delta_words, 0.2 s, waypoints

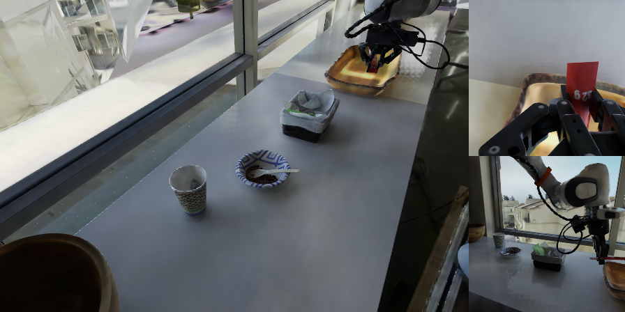R 476 422 943, 5 98 18, -94 -2 35, 23. Camera 563, -3 65 76, 100 5 0

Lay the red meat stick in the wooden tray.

R right 20 down 24 away 52 tipnear 1 cw 6 tipright 1 close 23
